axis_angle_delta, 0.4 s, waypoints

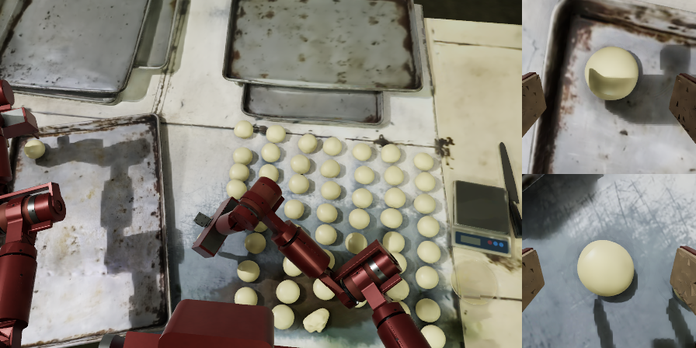R 379 119 78, 18 39 -90, 91 -42 0, 73. L 599 685 94, 25 13 -96, 43 -90 -1, 74. Camera 22 -39 1114, 46 3 -89, 9 -100 2

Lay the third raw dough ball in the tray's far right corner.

right position: -7.6 -11.2 1.3; rotation: -0.17 0.02 0.99 25.8; gripper: 7.3
left position: 0.0 0.0 0.0; gripper: 7.4
